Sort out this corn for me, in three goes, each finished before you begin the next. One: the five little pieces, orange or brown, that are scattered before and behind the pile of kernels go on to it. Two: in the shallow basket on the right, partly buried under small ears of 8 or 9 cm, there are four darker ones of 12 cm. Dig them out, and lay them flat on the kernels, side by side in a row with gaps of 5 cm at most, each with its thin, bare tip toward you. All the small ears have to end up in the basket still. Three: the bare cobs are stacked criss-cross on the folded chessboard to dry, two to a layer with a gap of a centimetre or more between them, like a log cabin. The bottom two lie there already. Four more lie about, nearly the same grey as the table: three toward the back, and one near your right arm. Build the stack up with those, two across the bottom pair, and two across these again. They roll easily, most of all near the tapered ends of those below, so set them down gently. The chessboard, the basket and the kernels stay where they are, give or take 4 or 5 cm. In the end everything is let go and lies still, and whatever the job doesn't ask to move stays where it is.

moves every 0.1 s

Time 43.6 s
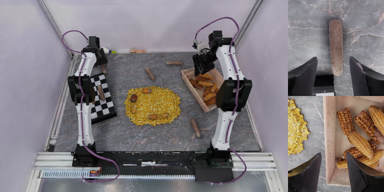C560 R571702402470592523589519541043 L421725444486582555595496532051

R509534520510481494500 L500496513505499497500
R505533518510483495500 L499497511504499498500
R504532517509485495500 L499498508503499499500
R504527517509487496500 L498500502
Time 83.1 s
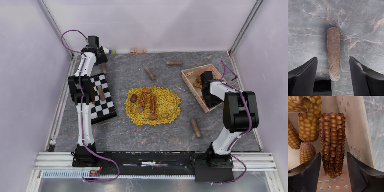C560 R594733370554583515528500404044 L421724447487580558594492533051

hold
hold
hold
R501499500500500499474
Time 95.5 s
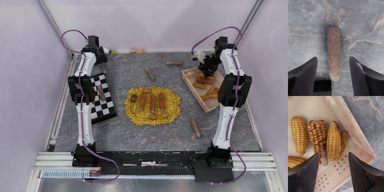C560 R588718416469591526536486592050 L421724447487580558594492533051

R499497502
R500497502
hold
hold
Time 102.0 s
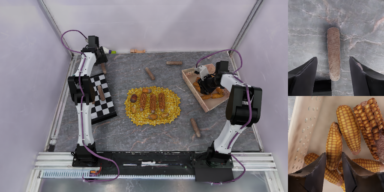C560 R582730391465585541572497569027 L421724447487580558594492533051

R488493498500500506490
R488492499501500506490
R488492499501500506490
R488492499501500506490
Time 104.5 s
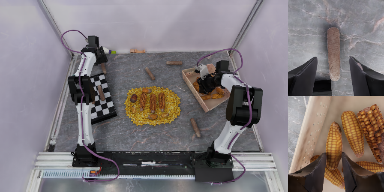C560 R579728392460582541572500569027 L421724447487580558594492533051

R500513499499501500514
R500514497499501500513
R500514495498501500512
R500515494497501500500
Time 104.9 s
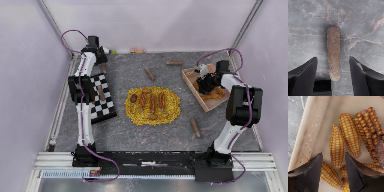C560 R579728393460581543572499569039 L421724447487580558594492533051

R500514494497501500500
R500514494497501500500
R500513494497501500500
R500500496497501500500
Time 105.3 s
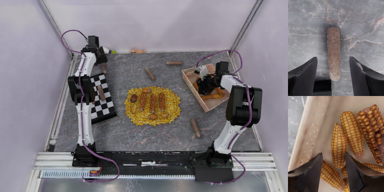C560 R579729392461581543572499569039 L421724447487580558594492533051

R500487497
R500474497
R500462497
R502452502499496498500
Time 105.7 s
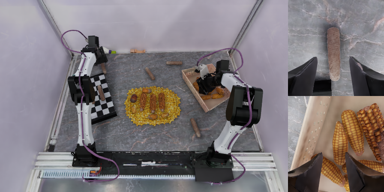C560 R579726391461583540572501569039 L421724447487580558594492533051

R504447506501492496500
R509459514501486495510
R514476518499481493510
R517498520497478493508
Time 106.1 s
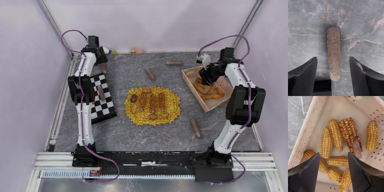C560 R582712400461582541563492577048 L421724447487580558594492533051

R517517517494478494500
R513520506493482496500
R509514504495484497500
R506506506497485498500
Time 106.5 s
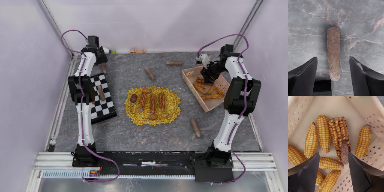C560 R586718405460586530550493586049 L421724447487580558594492533051

R506503509499487499500
R506505507498489499500
R505507501497491500500
R503505500497492501500
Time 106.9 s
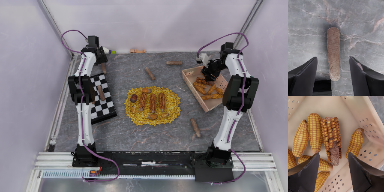C560 R588719409459587527541491591049 L421724447487580558594492533051

R503504501498493501500
R503503502498494501500
R503504502498494501500
R502504502498494501500
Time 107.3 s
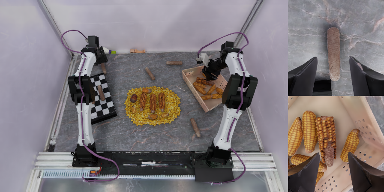C560 R590720411459588526537490593049 L421724447487580558594492533051

R501503499497495502500
R500502497497497502500
R499500496497498502500
R499500495498499502500
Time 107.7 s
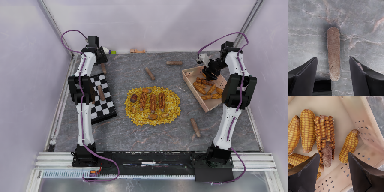C560 R590721411459588524533490594049 L421724447487580558594492533051

R499500496498499502500
R499500497498499502500
R499500497498499502500
R499500498
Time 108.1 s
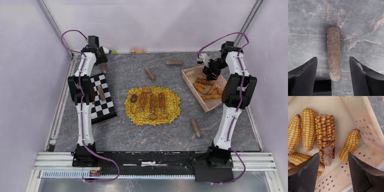C560 R590721411458588523533491594049 L421724447487580558594492533051

R498500498
R498500499
hold
hold
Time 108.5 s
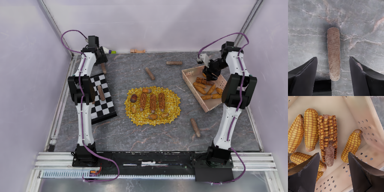C560 R590721410457588522533493594049 L421724447487580558594492533051

hold
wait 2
R500507500499500500500
R500513499498500500500
R501519498497499500500
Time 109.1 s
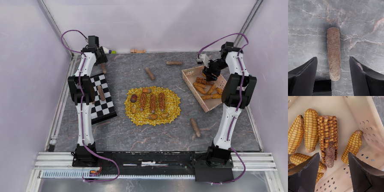C560 R590723410457588521533494594049 L421724447487580558594492533051

R501522498496499500500
R501518498497499500500
R501515498
R501511499499500500500
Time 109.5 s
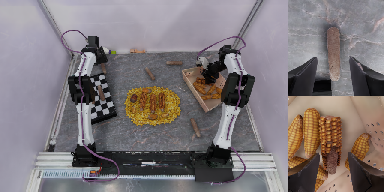C560 R590728409456588517532498595049 L421724447487580558594492533051

R501510499
R501512497498500500500
R501515496
R501516496497499500500
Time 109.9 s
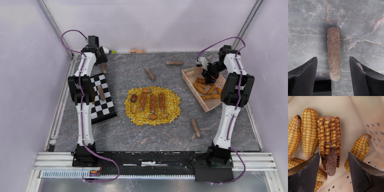C560 R590729410456588517532498595049 L421724447487580558594492533051

R501517496497499500500
R501514496
R501511498
R502505499
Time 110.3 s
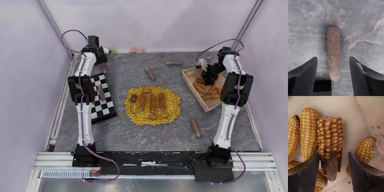C560 R590732409455588515531500595049 L421724447487580558594492533051

R502503499
R502503499
R502503499
R501503499
R501503498
R501503498
R501502498
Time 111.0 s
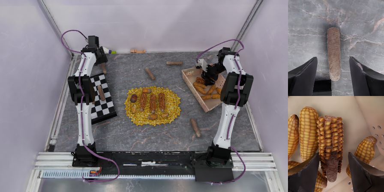C560 R590733409455588515531500595049 L421724447487580558594492533051

hold
hold
hold
R500500499500500499469
R500500499500500499469
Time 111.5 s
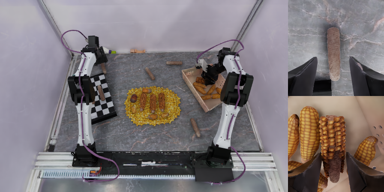C560 R590733409455588515531500595041 L421724447487580558594492533051

R500499500500500499477
R501499499500500499481
R500499499500500499481
R501499500500500499481
R500486499501501499490
R500474499503501499490
R500460500505501499490
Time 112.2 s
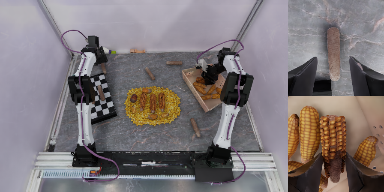C560 R590733409456588514531500595037 L421724447487580558594492533051

R500447500506502499490
R498435501507506499490
R498428502508510498490
R493427501508515498490
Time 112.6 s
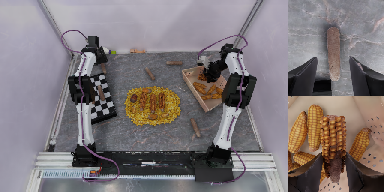C560 R591724408457589517533498594037 L421724447487580558594492533051

R489429498507519498490
R479438492506521500490
R470449486504521501490
R463463483503521502490
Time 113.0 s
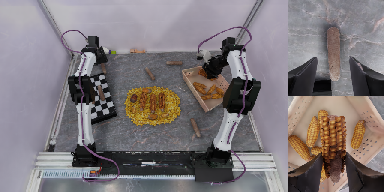C560 R587709404464589527548494587037 L421724447487580558594492533051

R461470485505522502490
R461477486506523502490
R462480488507524503490
R462481492508524504490
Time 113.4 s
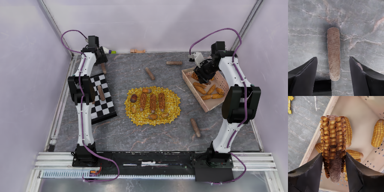C560 R574706394469590531564496577037 L421724447487580558594492533051

R463483493508524504490
R462485493508524505490
R462485492508524505490
R462485493508525505490
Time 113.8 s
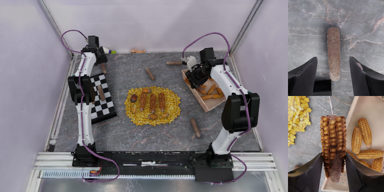C560 R562707387475590536577496564037 L421724447487580558594492533051

R461485493507525506490
R461485493507525506490
R461487492506525506490
R462490491506525506490
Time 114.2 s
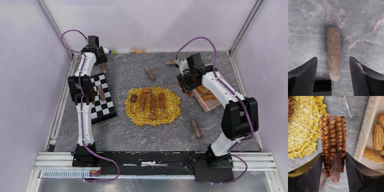C560 R552708381480590539586497551037 L421724447487580558594492533051

R462492490506525506490
R463497491505525506490
R464500492505526506490
R468506495506526505490
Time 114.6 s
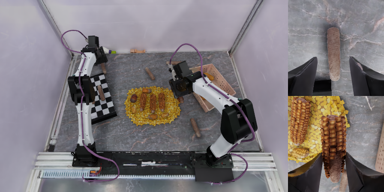C560 R540712373487591540594499533037 L421724447487580558594492533051

R471513497506526505490
R479519502506525504490
R484521507506523504490
R489516511506518503490
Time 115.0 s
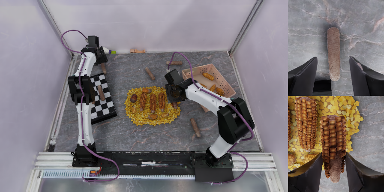C560 R535719369494591542599500515037 L421724447487580558594492533051

R491515513505516502490
R492511513506513502490
R492511513506512502490
R493508511505509502490
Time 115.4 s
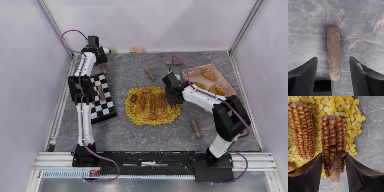C560 R534724369499590543600499505037 L421724447487580558594492533051

R493506511505507502490
R493504511505505502490
R494505510504504501490
R494506510503504501490
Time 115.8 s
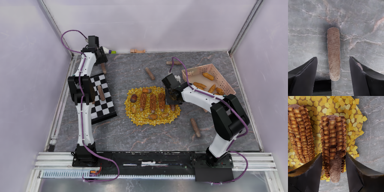C560 R534726370499590543600500502037 L421724447487580558594492533051

R494507509503503500490
R494507509503503500490
R494504509504503501490
R494501509504502501490
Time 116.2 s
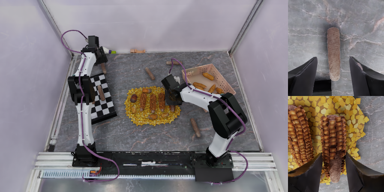C560 R534729370500591542600499501037 L421724447487580558594492533051

R494499509504502501490
R494498509504502501490
R494497509504502501490
R494497509504502501490
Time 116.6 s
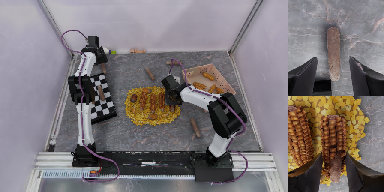C560 R534729370500590543600500500037 L421724447487580558594492533051

R495498508504502501490
R496497507503501501490
R497496505
R498497504
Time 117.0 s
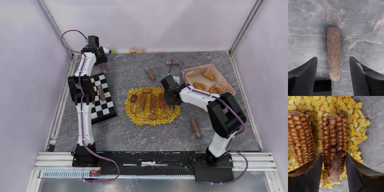C560 R533729371500589545600500499037 L421724447487580558594492533051

R498497503
R498497502
R499497502
R499498501
hold
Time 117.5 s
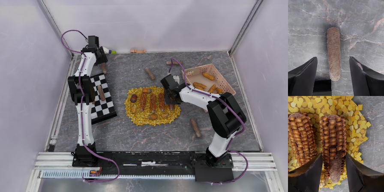C560 R533729372500589546600500499037 L421724447487580558594492533051

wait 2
R500503500
R500507500
R500509500
R500511499
R501510498499500499514
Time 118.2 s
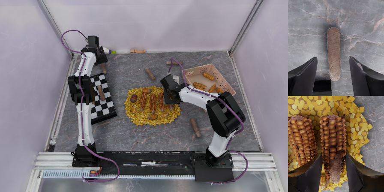C560 R532729373500589546600501499037 L421724447487580558594492533051

R502508497499500499513
R503508496499500499512
R503507495
R502507495
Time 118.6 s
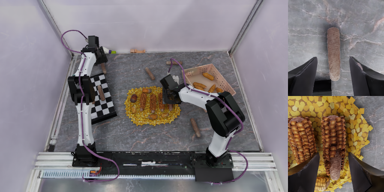C560 R532730373500588547600501499049 L421724447487580558594492533051

R503507495
R503507495
R502496495
R502483496499500500500
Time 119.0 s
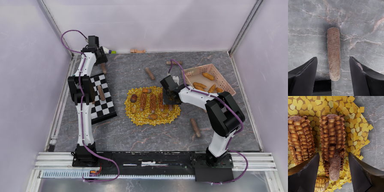C560 R532731373500589546600500499049 L421724447487580558594492533051

R501468497501500500500
R500453499502500501500
R499440504505494505500
R499434507507490507500
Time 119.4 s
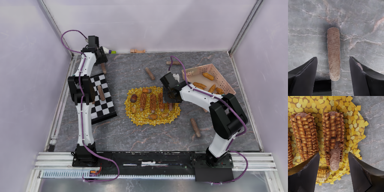C560 R532725372500589546600500499049 L421724447487580558594492533051

R503439512506485508515
R504446518505482507515
R506458529505480507511
R506467534506478507500
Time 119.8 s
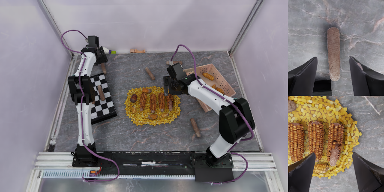C560 R533709379487585552599508513064 L421724447487580558594492533051

R504477538507477507500
R502486542508477506500
R500494546509476506500
R499497548510476507500
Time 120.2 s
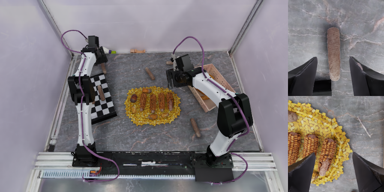C560 R536709390475582552595511529064 L421724447487580558594492533051

R499495550512477508500
R498492551513477508500
R497491552515477508500
R497490552515477509500
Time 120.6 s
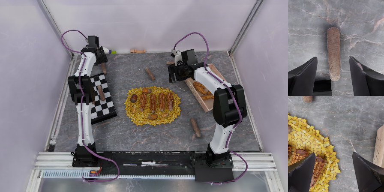C560 R538712404463577552589513544064 L421724447487580558594492533051

R498491551515478509500
R500491551515478508500
R500490550516478508500
R500490549516478508500
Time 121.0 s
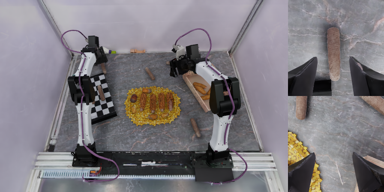C560 R540715417452571552581514557064 L421724447487580558594492533051

R500490547516479508500
R501491547516479508500
R501492546516480509500
R502493545516480509500
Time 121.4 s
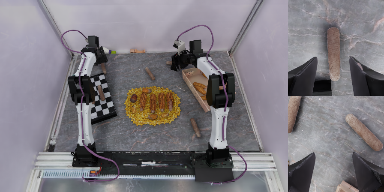C560 R541718434440561551570510570064 L421724447487580558594492533051

R502495542515480509500
R502496537515481508500
R501494524511484507500
R500497515509486506500
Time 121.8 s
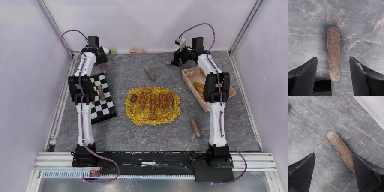C560 R543721446431552550561505579064 L421724447487580558594492533051

R500496512508487506500
R501495513508488506500
R502497511507489505500
R503497505505491505500
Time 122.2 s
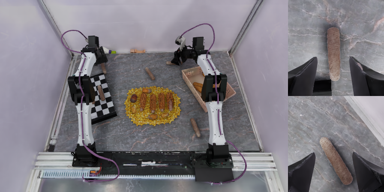C560 R542722451426547549556501583064 L421724447487580558594492533051

R503498500504492504500
R502496498504492504500
R501495499505492504500
R502497500505493505500
